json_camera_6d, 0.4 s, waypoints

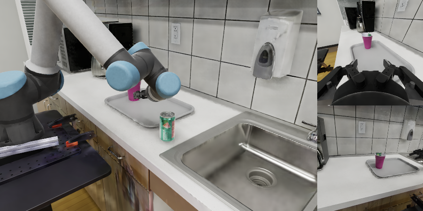R -39 -43 956, -24 7 97, 96 -10 25, 85. Camera 467, 0 -92 -40
{"arm": {"position": [-0.039, -0.043, 0.956], "rotation": [-0.116, -0.993, 0.039, 0.963, -0.102, 0.250], "gripper": 0.085}}

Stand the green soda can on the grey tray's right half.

{"arm": {"position": [0.043, 0.023, 0.770], "rotation": [-0.171, -0.956, 0.237, 0.962, -0.111, 0.250], "gripper": 0.085}}
